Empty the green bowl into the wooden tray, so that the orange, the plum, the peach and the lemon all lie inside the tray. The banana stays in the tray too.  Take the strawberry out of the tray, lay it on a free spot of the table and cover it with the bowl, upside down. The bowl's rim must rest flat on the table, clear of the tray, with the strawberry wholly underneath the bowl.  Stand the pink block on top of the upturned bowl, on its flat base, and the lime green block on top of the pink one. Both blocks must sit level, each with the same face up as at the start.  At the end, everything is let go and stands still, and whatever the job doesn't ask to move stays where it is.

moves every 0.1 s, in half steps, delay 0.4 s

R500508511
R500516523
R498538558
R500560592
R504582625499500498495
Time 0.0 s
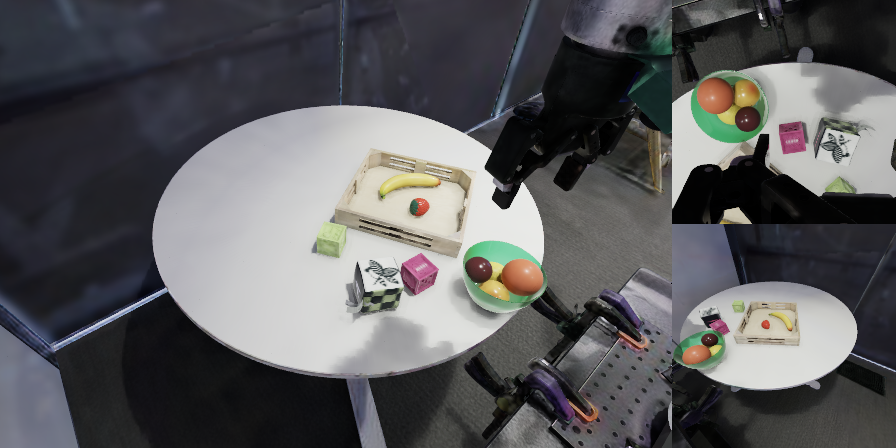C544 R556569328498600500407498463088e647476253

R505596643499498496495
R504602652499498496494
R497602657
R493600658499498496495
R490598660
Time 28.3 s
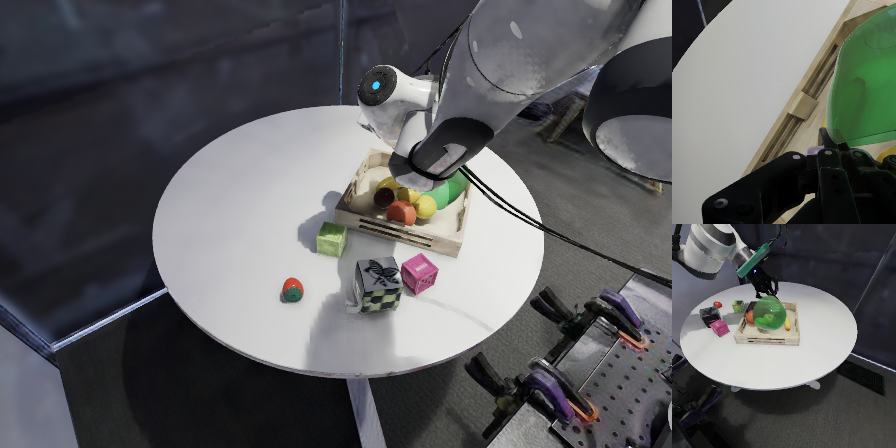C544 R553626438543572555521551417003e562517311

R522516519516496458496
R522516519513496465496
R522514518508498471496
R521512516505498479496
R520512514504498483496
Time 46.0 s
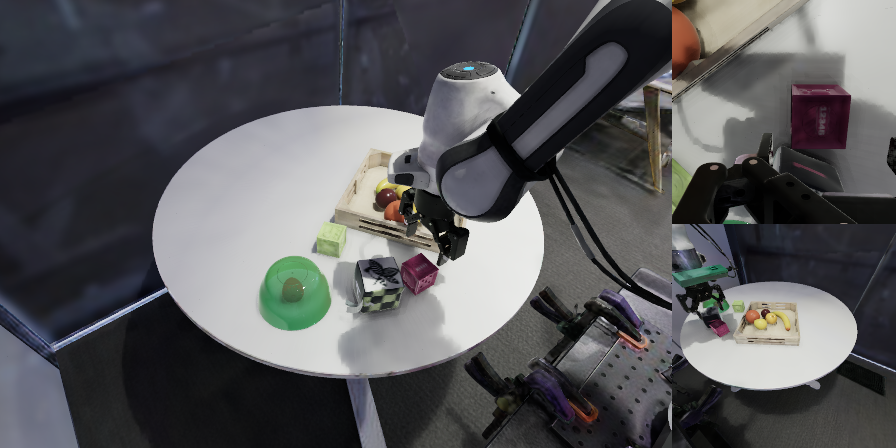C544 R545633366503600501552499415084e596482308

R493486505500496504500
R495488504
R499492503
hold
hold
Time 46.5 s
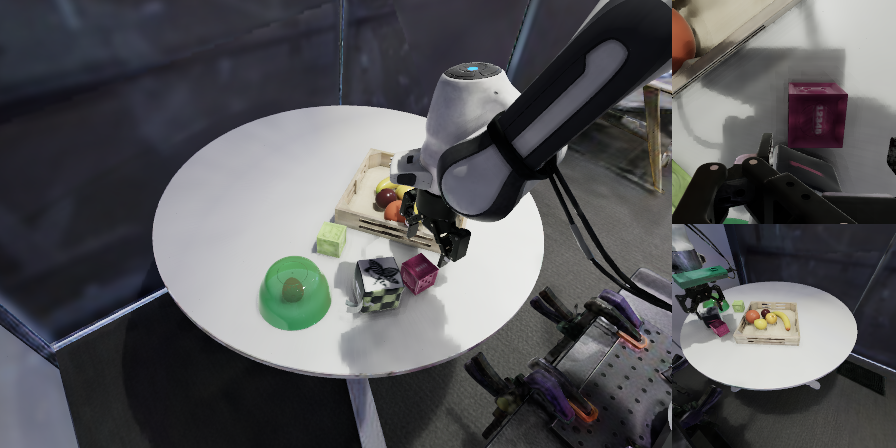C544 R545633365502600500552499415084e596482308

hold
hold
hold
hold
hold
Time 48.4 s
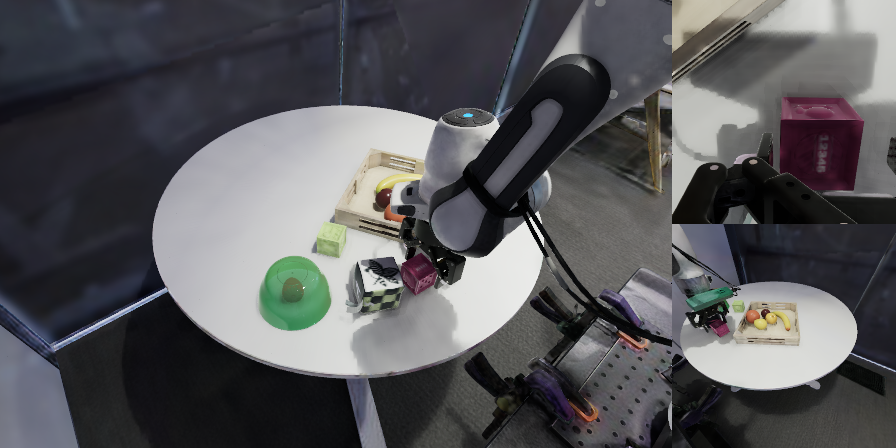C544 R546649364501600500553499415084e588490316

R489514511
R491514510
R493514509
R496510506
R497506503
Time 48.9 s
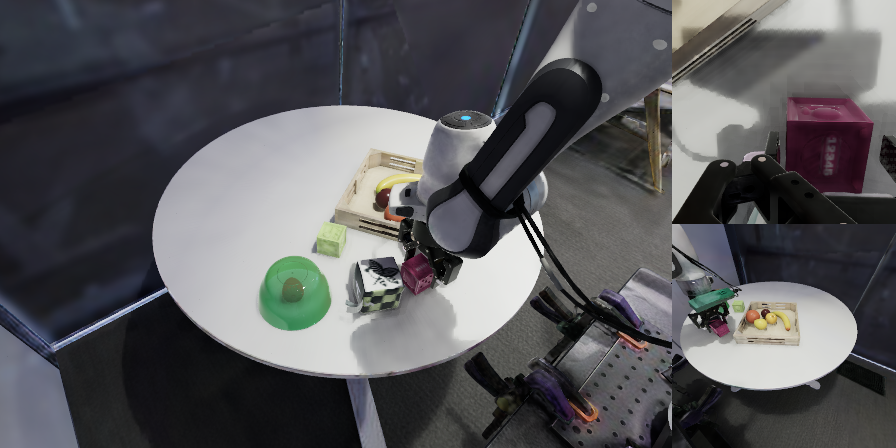C544 R545650365500600500554500416076e587491317

hold
R502498499500500500460
R502496499500500500460
R503496497500500500460
R503496497500500500460
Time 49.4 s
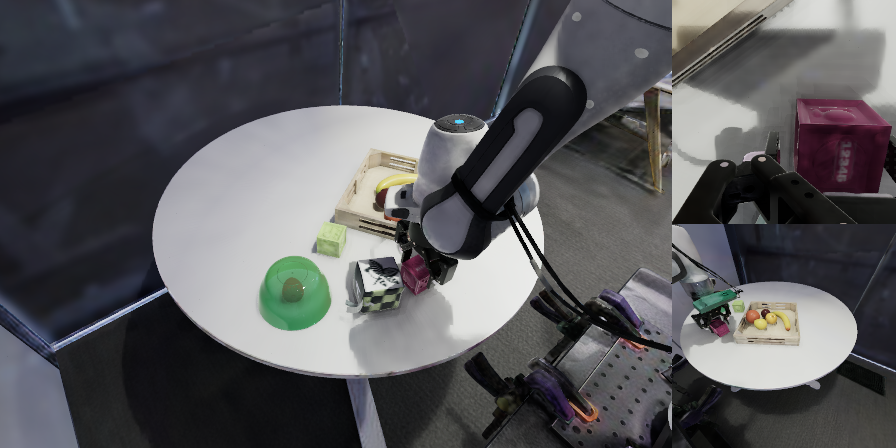C544 R544652366500600500554500416076e586493319

R503496497500500500460
R503496497500500500460
R503496497500500500460
R503496497500500500460
R503496497
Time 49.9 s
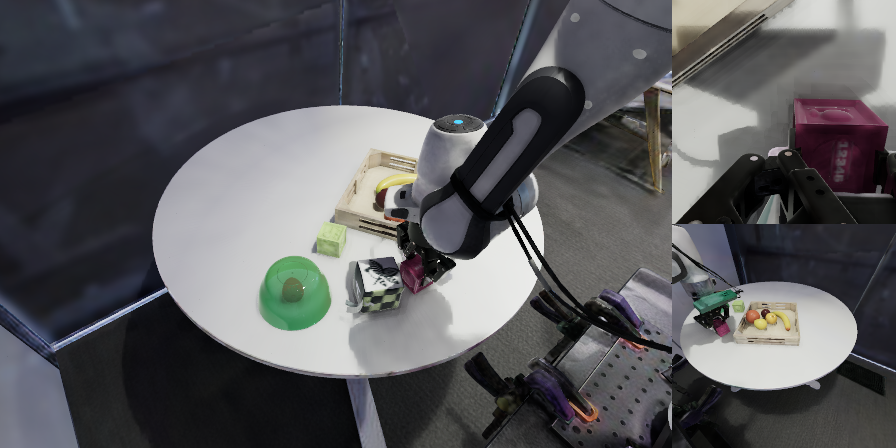C544 R544652366500600500554500416048e586493319

R503496497
R503496497
R503496497
R503482497
R503468497
R502428499
R503392497
R494364496
R486350492
R463364486
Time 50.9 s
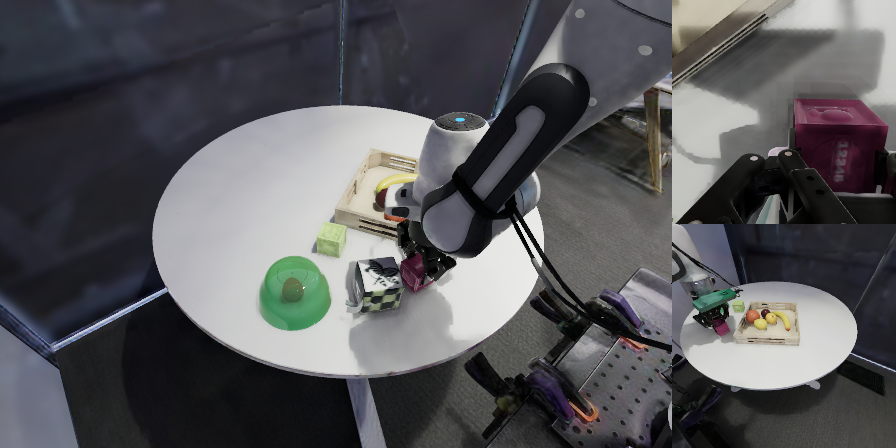C544 R544651366500600500554500416048e587492317

R444386481
R412424477
R386452481
R360482484
R339502488502502495490
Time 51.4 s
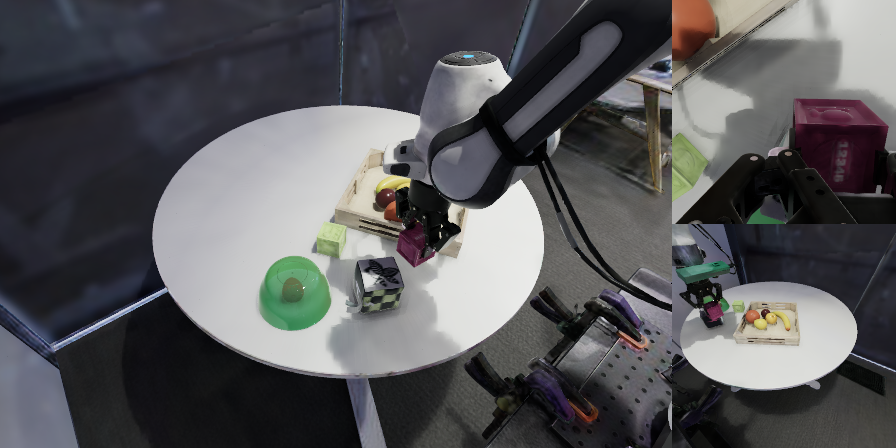C544 R539628366499600499555500416048e597482308

R326518491502504493490
R320528493502504493490
R326538497502504493490e393588540
R335544500502504493490e395594539
R359548506502504495490
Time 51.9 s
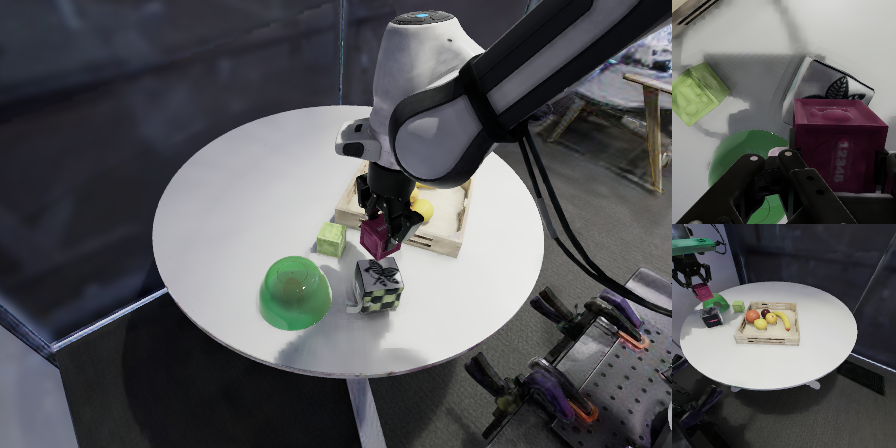C544 R518617359497600499555501417048e595481304

R380548511502504495490
R411542514502504495490
R433534510504504494490
R455526511504504494490
R471518509504502494490
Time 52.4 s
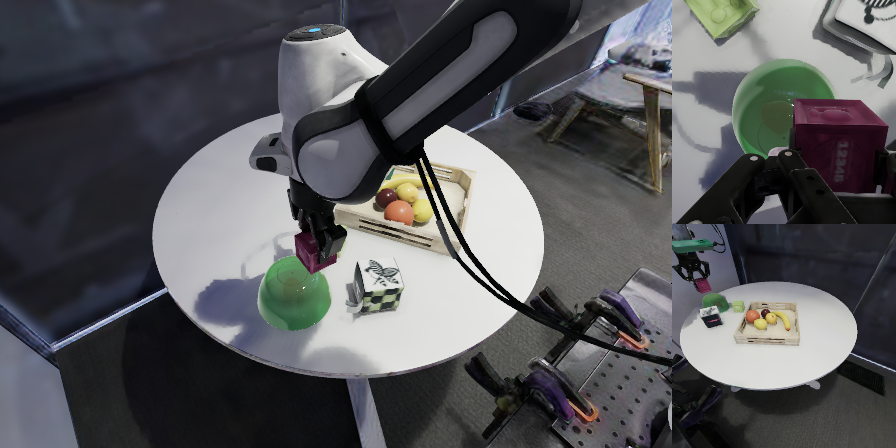C544 R490620355498600499555500417048e581491307

R481514507504502494490
R486514508504502494490
R489514506502502495490
R489514506502504495490
R489514504
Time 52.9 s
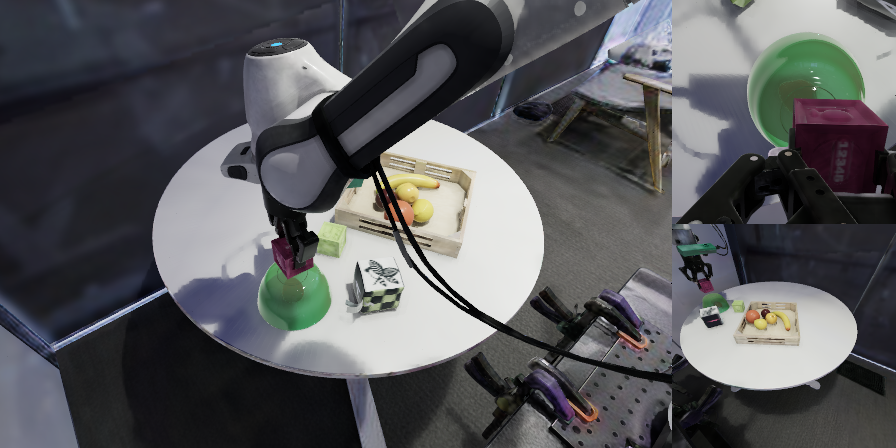C544 R482624355498600498555500416048e574498309

R493512503
R494506502
hold
R501496504
R503496503
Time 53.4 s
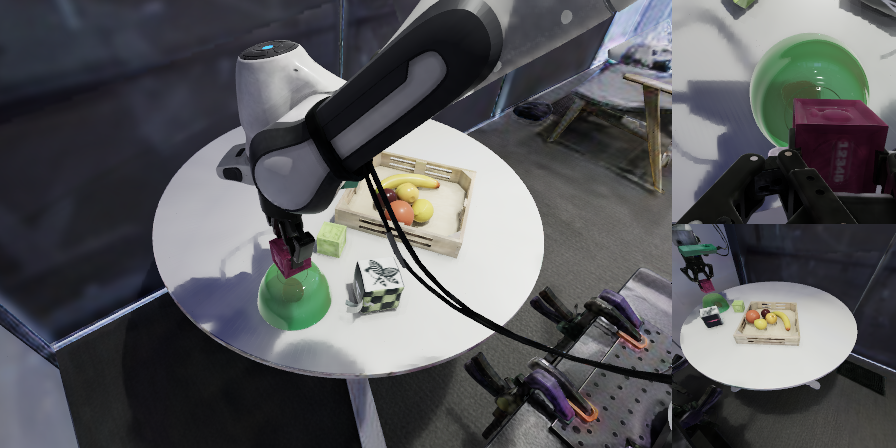C544 R480625356500600499554499416048e573500310

R504496500
R504498499
R503498497
R503498497
R503498497
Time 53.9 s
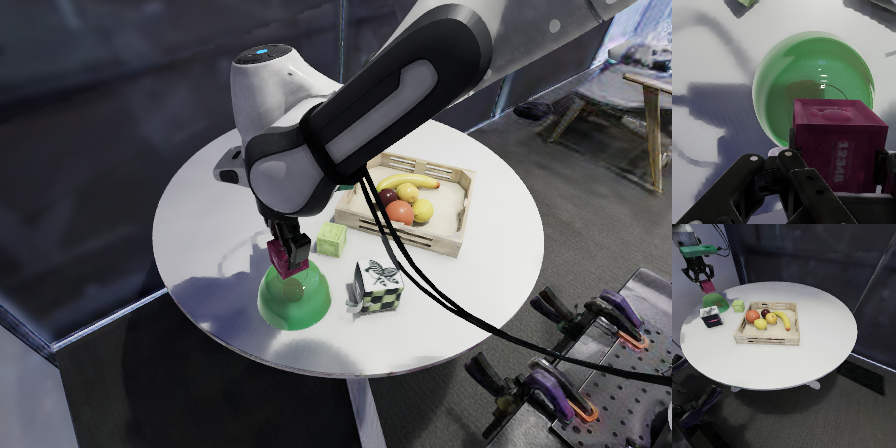C544 R479625356501600500554499416048e572501310

R504498499
R504498499
R504498499
R504498499
R504498499
R504498499
R503498497
R503498497
R502502499
R500508500
R495516504
R492526507
R492532507
R490538508
R488536509
R484532508
R482524509
R479518512502498506490
R479516512502498506532
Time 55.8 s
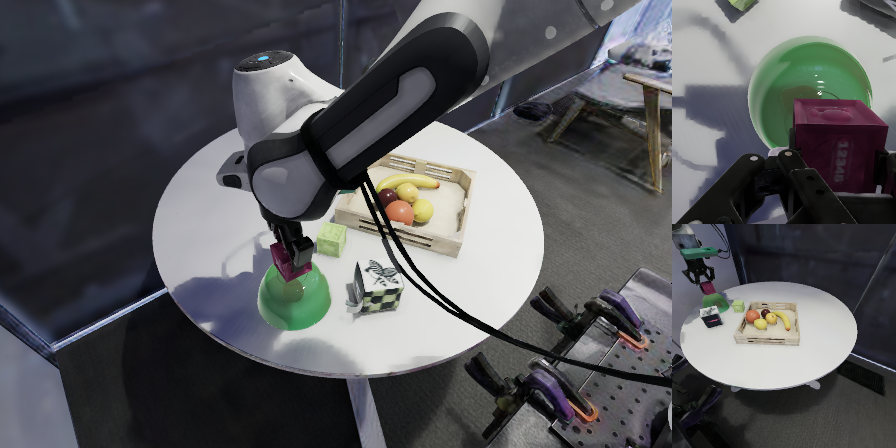C544 R481628356502600499553498415048e572502310

R479514512502498506532
R479514512502498506532
R482514509501498504524
R486512508501498504515
R489508506501498502507
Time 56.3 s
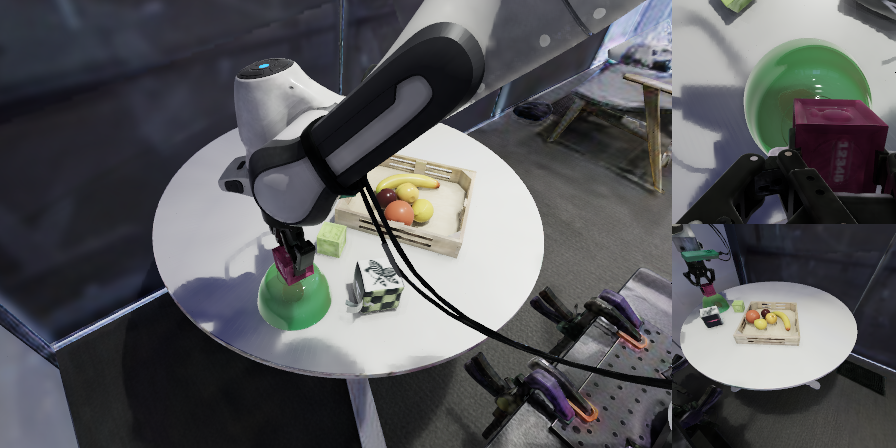C544 R481630356503600499553498415052e571503310

R494502502
hold
hold
hold
R504498499
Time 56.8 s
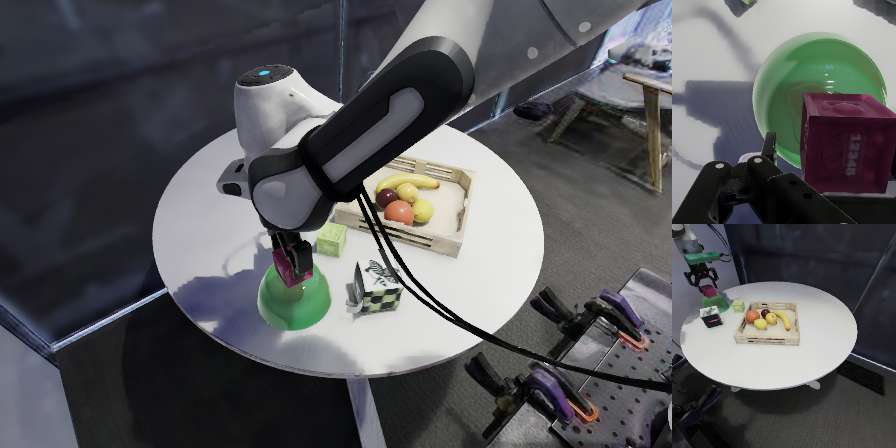C544 R479632357500600500554500416080e570505311

R504498499
R504498499
R504486500
R505474502
R514452514499492498500
R524434523499484498500
R540432545499472498500
R553440561499462498500
R569470581499450496500
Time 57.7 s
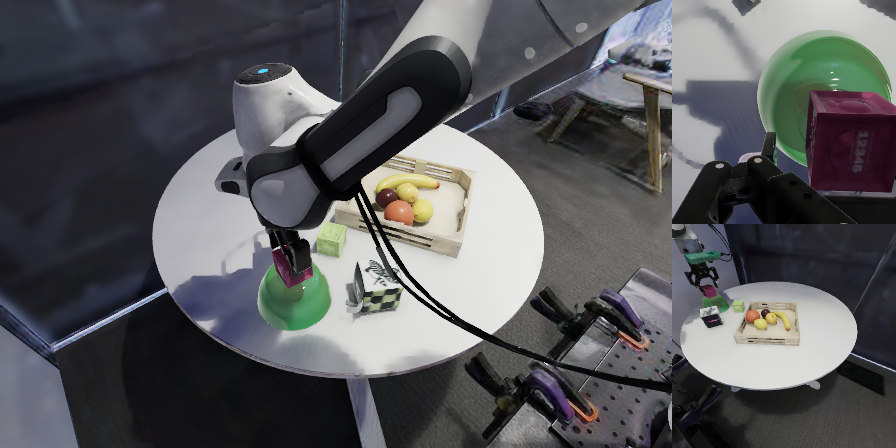C544 R478631358500600500555501416080e570504311

R581500596499440496500
R583528597499436496500
R580548594499436496500
R564554574497444497500
R547556562497452499500
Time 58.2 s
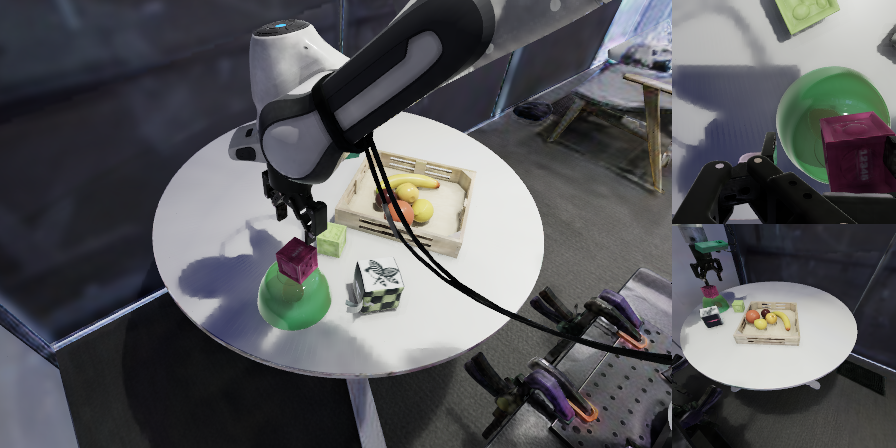C544 R484622371499600501572502430080e575501315

R522544541501464502500
R507530529501474502500
R495516515501484502500
R489508504501492502500
R488502502
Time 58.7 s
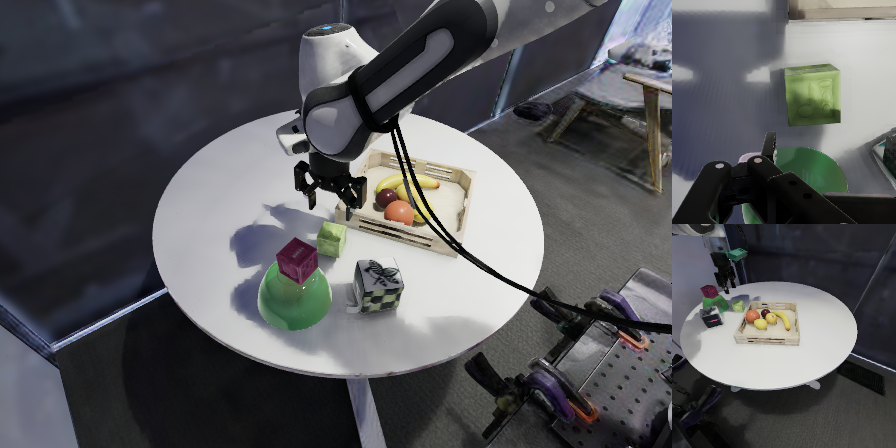C544 R499629388501600499591498460080e579504325

R489502500
R492502501
R494504500
R494504502
R496504501
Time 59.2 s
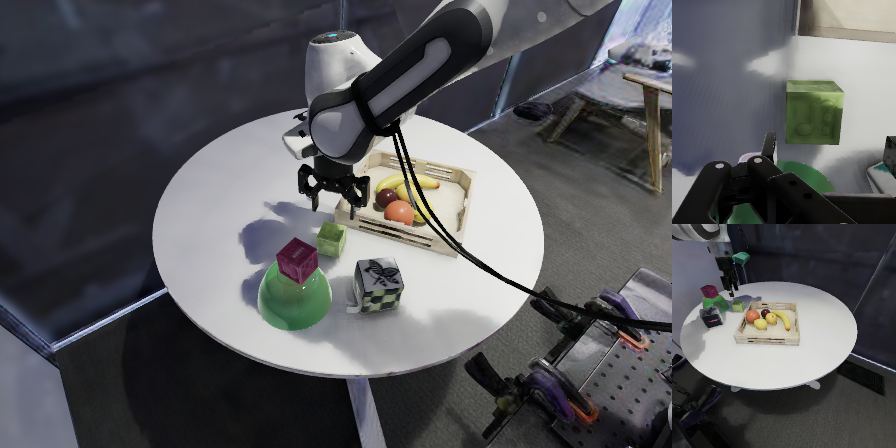C544 R500632391501600499594499467080e580506327

R497502503
hold
hold
hold
hold
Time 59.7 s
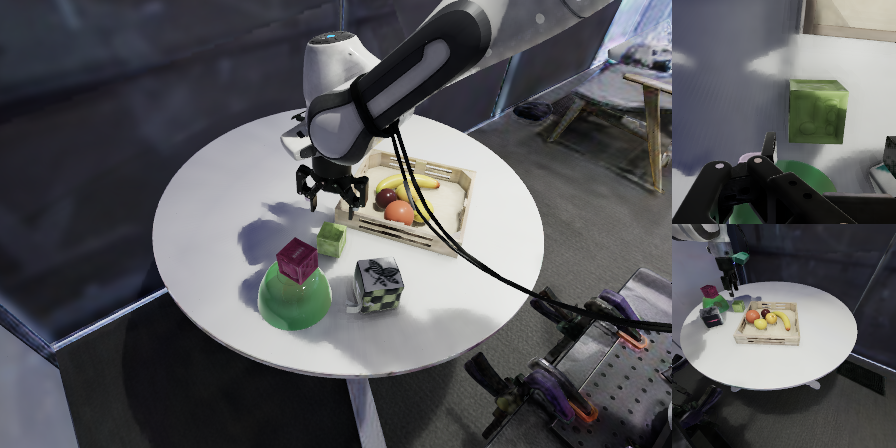C544 R499632391501600500595499468080e580506327

hold
R502512499
R502522499
R500552500
R500576500
R499588503
R497590503
R496574506
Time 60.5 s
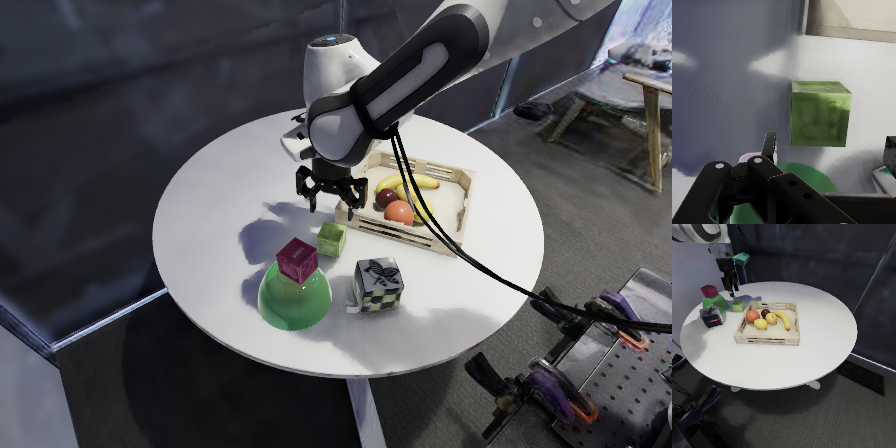C544 R499634391500600500595500468080e579508328

R496556508
R496534508
R496518508
R498506507
R498502507
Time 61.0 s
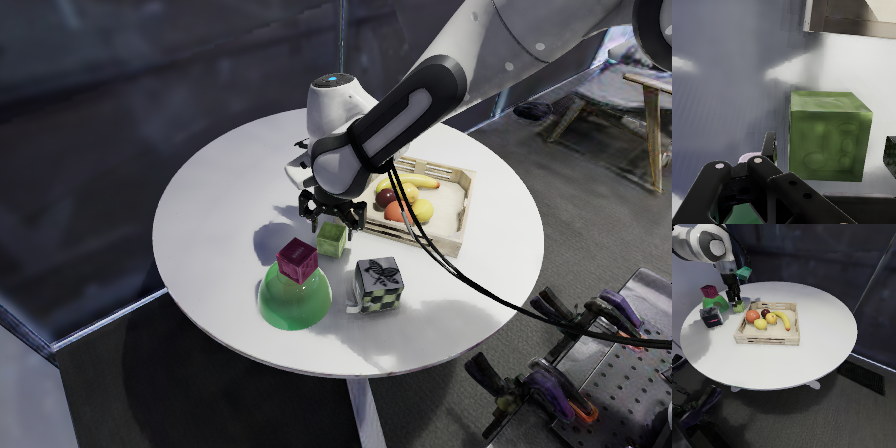C544 R499649390500600499595499468080e576515331

R500500504
hold
hold
hold
hold
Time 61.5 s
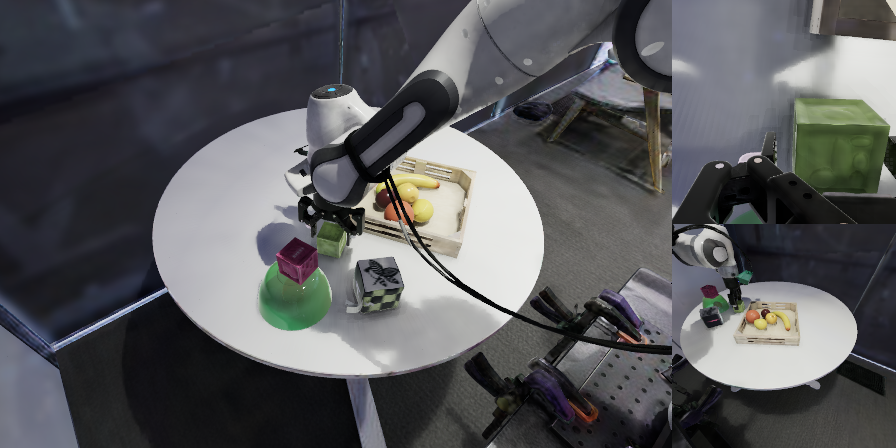C544 R499652391500600499595500468080e575518332

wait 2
R503500501502500499460
R502500499502500499460
R500500500500500500460
R500498500500500500460
R500498500500500500460
R502500499500500500460
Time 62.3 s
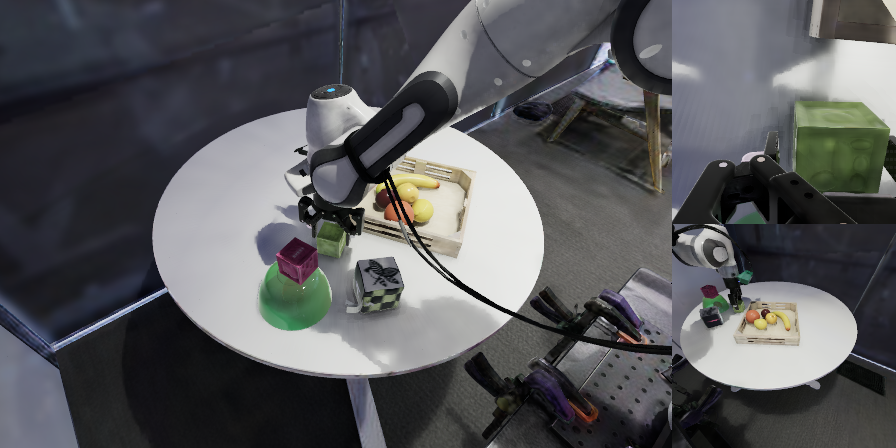C544 R499652391500600500595500468072e575519332

R502500499500500500460
R502500499500500500460
R502500499500500500460
hold
hold
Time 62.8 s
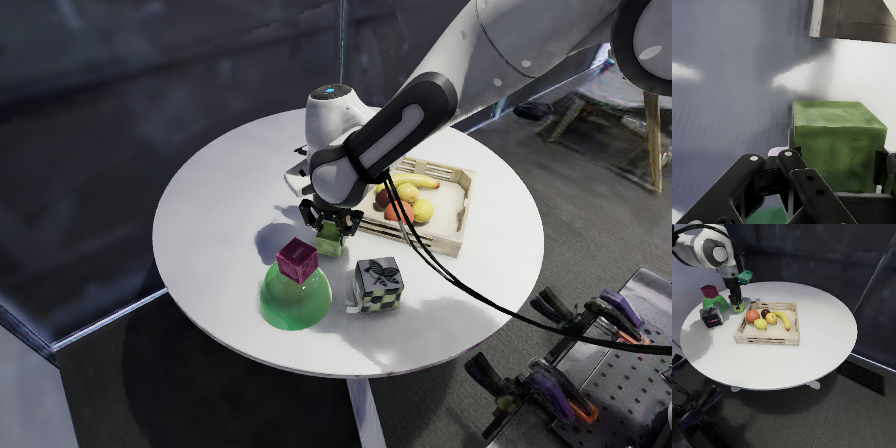C544 R499652391500600500595500468048e575518332

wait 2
R502486499
R502472499
R502430499
R501390497
R501356485497502499490
R503338469497504497490
R499344441495510498490
R492358416495514498490
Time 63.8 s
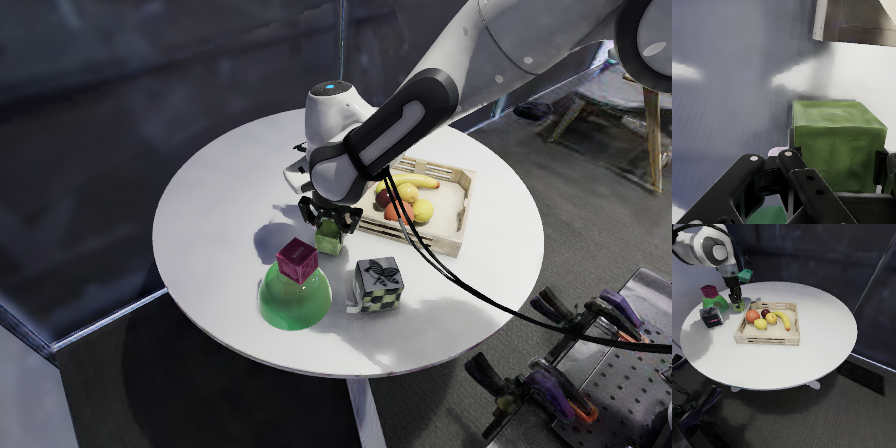C544 R498649392500600501595501468048e575517331

R480384384493522498490
R470406364493526498490
R467434354493530498490
R465454355491530499490
R474472373491528499490e508468459
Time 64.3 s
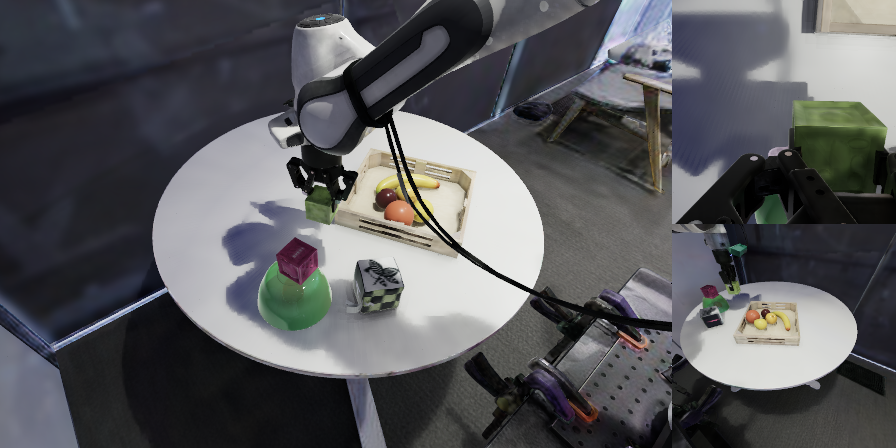C544 R494624390499600503593502463048e579504324

R481480394491524499490
R495486423493518498490
R502486448495514498490
R509486467495508498490
R513486478495504498490
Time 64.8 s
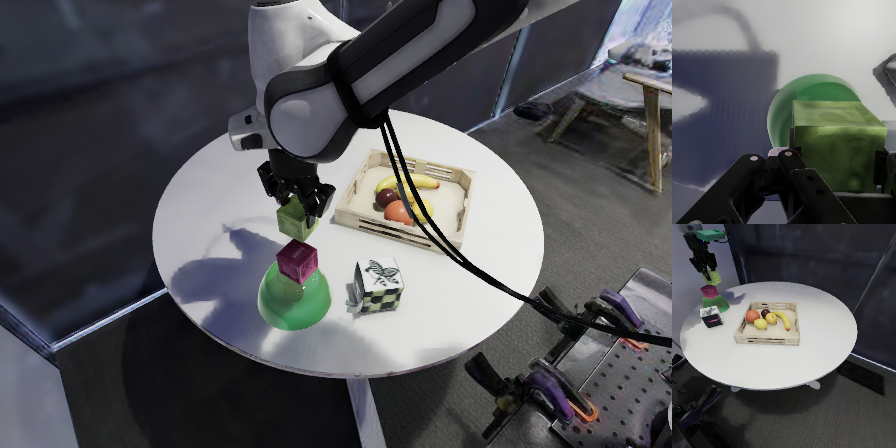C544 R483614367499600503585502448048e579497314

R515486484
R515486484
R515486484
R515486484
R513486484
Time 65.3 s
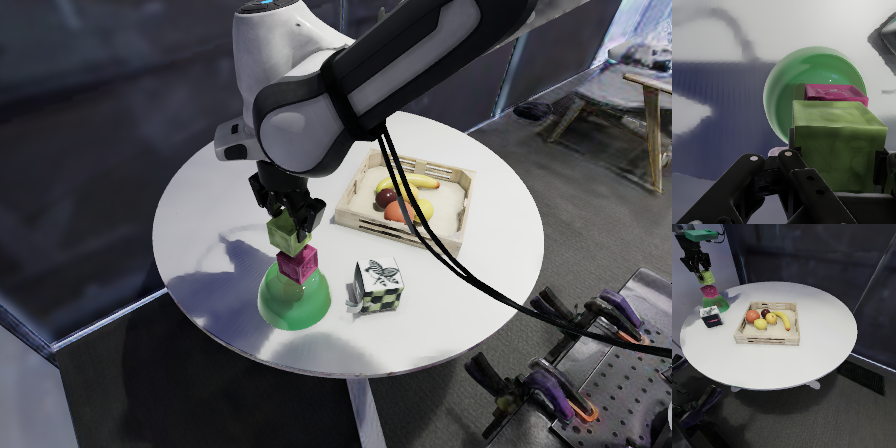C544 R481614360499600502581502442048e578496312

R510490488
R505494490
R502500495
hold
R498504501
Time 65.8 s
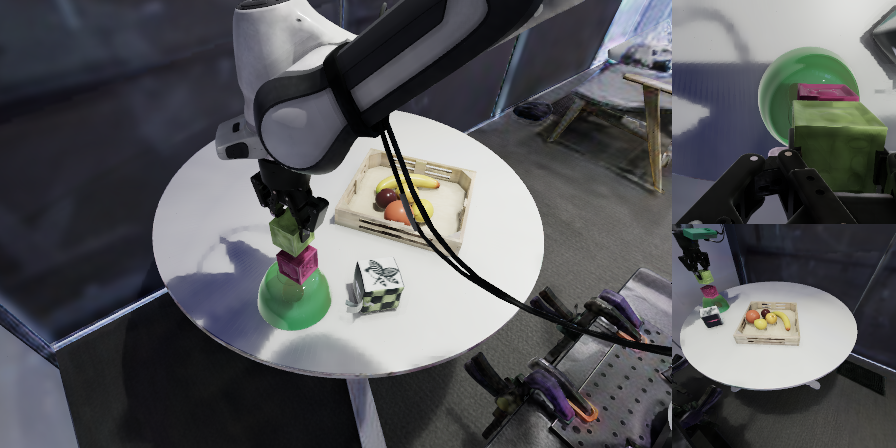C544 R483612359501600501581500442048e579495312

R496502501
R494502502
R494502502
R494502502
R494502502
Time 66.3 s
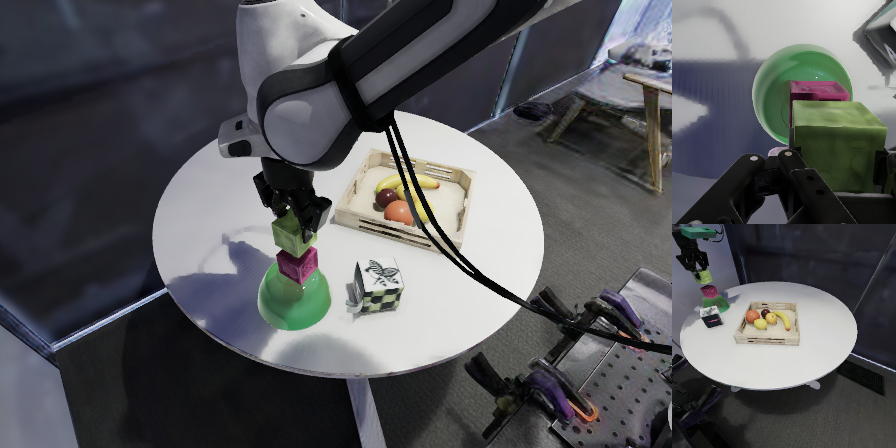C544 R484612358501600500581499441048e580494311

R494502502
R496502501
R496502501
R494502502
R496502501
R494502502
R496502501
R497502503
R495506504
R493510505
R493518505
R491526505
R491528505
R491530505
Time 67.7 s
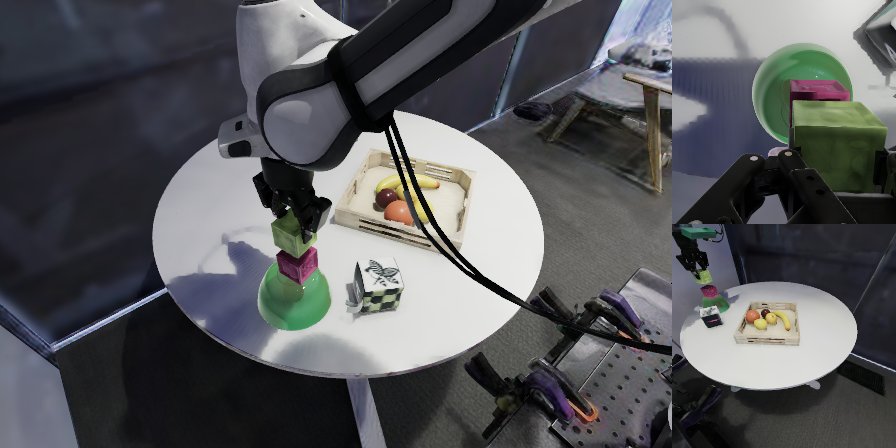C544 R483612358501600500581499442048e580494311

R493524505
R494516507
R496508506
R496502506
R496500506503500501532
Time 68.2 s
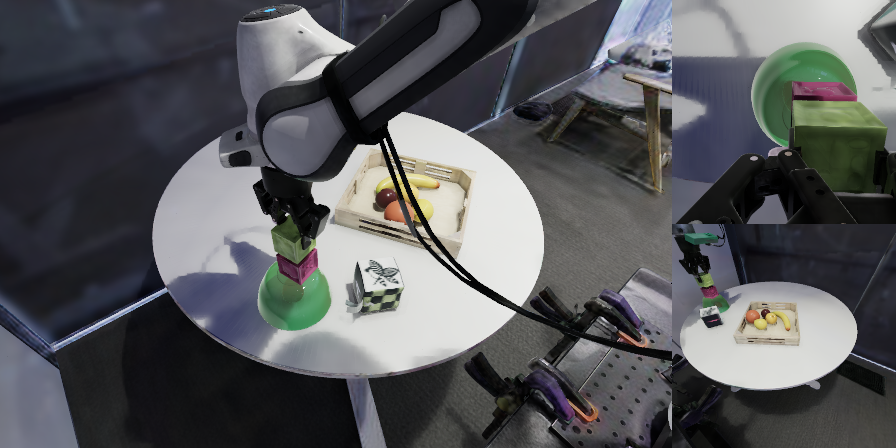C544 R483616358501600499581499442048e578496312

R498500505503500501532
R498502505503500501532
R500502504503500501524
R501502502502500499516
R501502502502500499507
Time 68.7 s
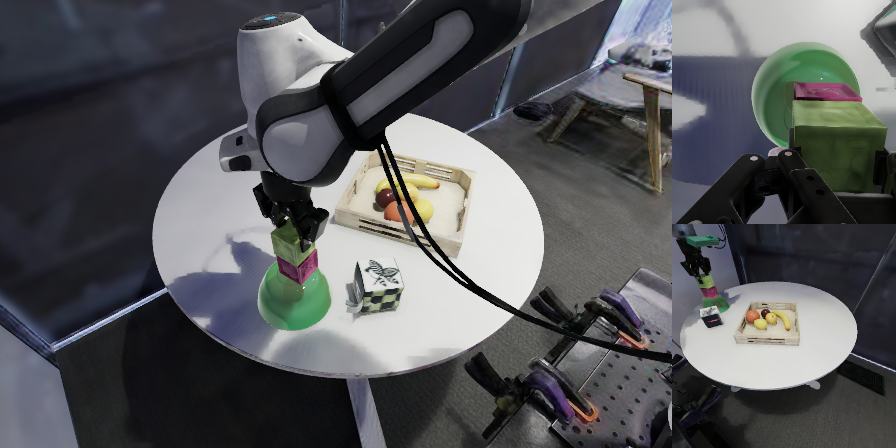C544 R482618358501600499581499442052e578497313

hold
hold
hold
hold
hold
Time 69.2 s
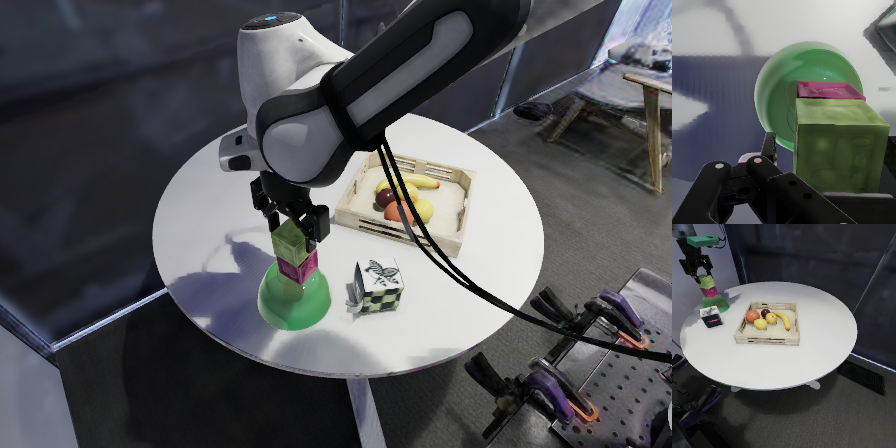C544 R482618359500600499581500442080e577497313

hold
hold
R503490501
R503478501
R506446500
R512416498
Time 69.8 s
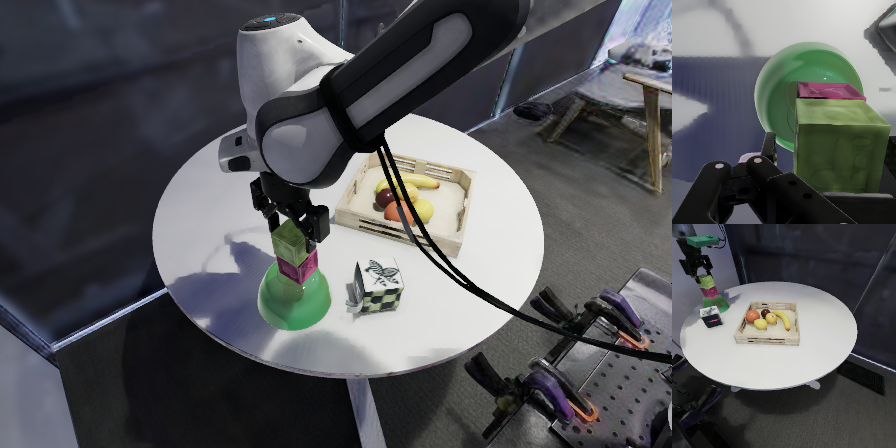C544 R482618359500600500581500442080e578497313

R527390488
R544372479
R555384471
R566404465
R567436462496500495500
R563462463494500496500
R550480468494500496500
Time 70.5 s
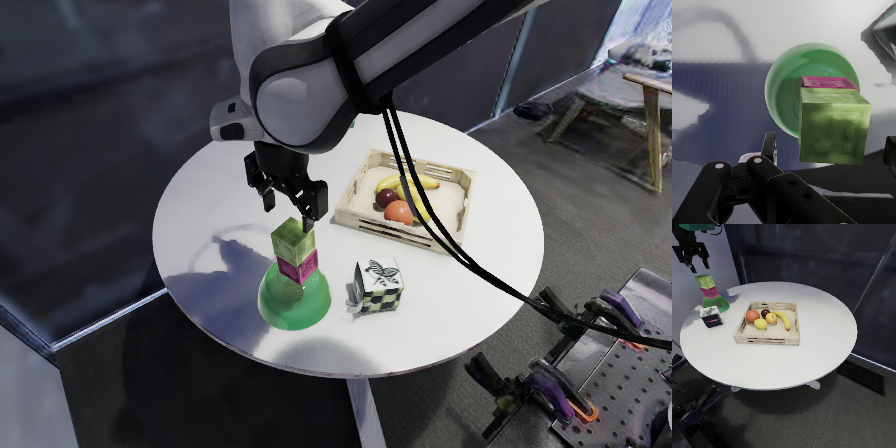C544 R482604360498600502581502442080e582492310

R540490474492502496500
R531494480493502498500
R525494482493502498500
R523492483493502498500
R521492481493502498500
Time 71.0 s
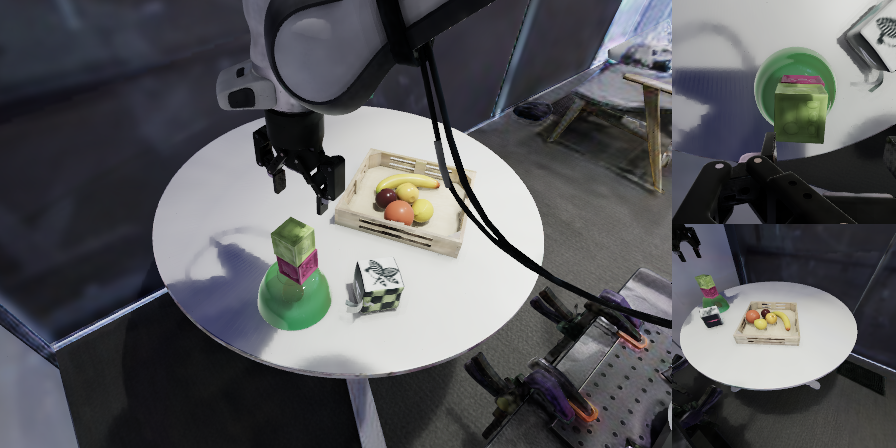C544 R487594357499600503582502442080e588485305

R517490483
R512492487
R507494491
R503500497
hold
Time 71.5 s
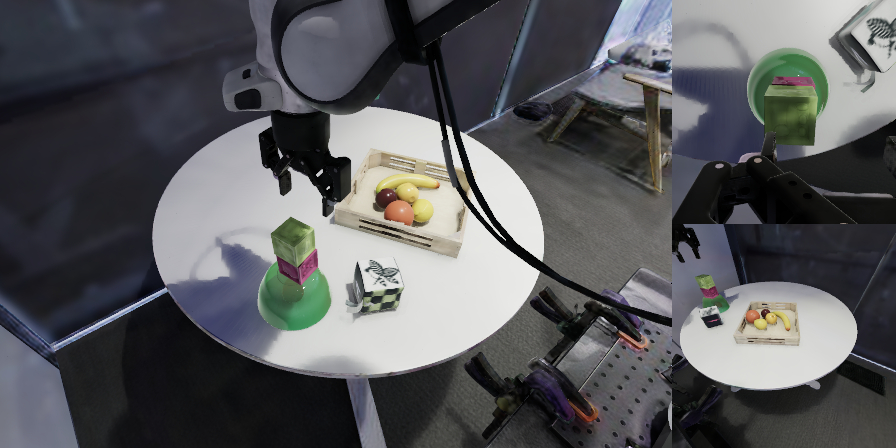C544 R490594356500600501581501441080e589484305

R498504501
R496502501
R494502502
R494502502
R494502502
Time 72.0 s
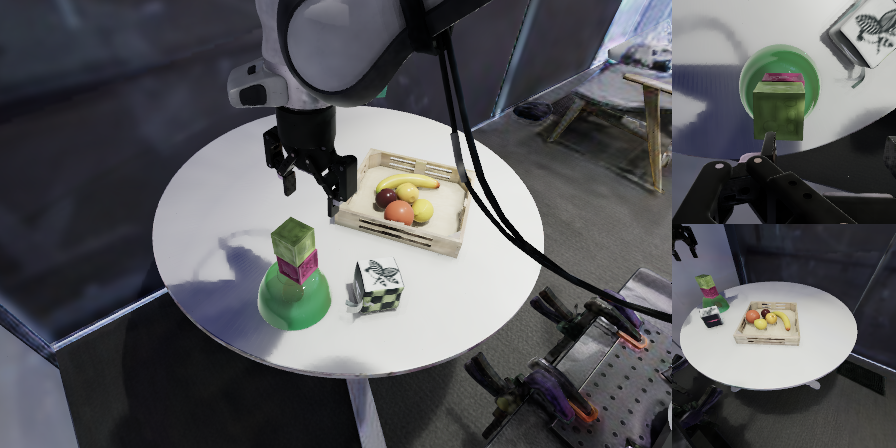C544 R491593354501600500581499441080e591483304

R494502502
R494502502
R494502502
R494502502
R494502502
R494502502
R495500504
R495500504
R497500503
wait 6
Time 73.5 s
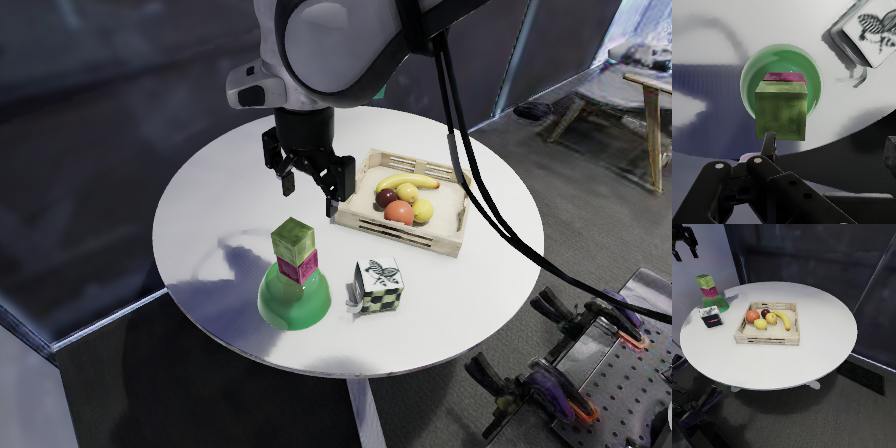C544 R491593354500600499581499441080e591484305

hold
hold
hold
hold
hold
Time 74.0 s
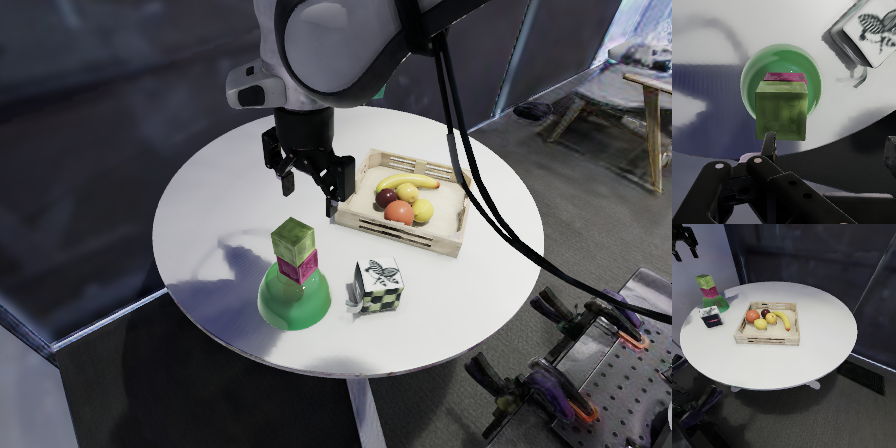C544 R491593354500600499581499441080e591484305

hold
hold
hold
hold
hold
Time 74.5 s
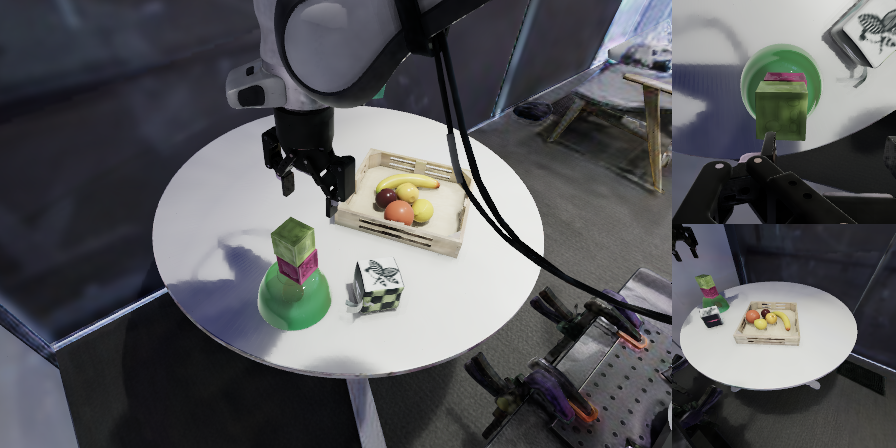C544 R491593354500600499581499441080e591484305

done
